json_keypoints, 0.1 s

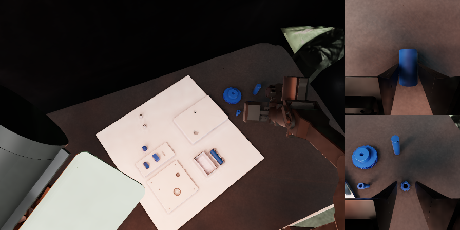R 367 -411 49, 48 -21 -85, -40 -92 0, 32. L 310 333 27, 29 27 -92, 69 -73 1, 29. Camera 151 -6 778, 39 -14 -91, -36 -93 -1
{"right": {"points": [309.5, -386.0, 151.5, 377.7, -387.5, 49.4, 356.8, -434.9, 49.4]}, "left": {"points": [275.2, 300.4, 136.9, 327.2, 314.7, 26.9, 293.5, 350.5, 26.6]}}

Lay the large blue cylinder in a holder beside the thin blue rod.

{"right": {"points": [309.6, -385.9, 151.5, 377.7, -387.3, 49.3, 357.0, -434.7, 49.3]}, "left": {"points": [274.3, 299.7, 140.0, 324.0, 316.3, 30.0, 294.6, 347.6, 29.8]}}
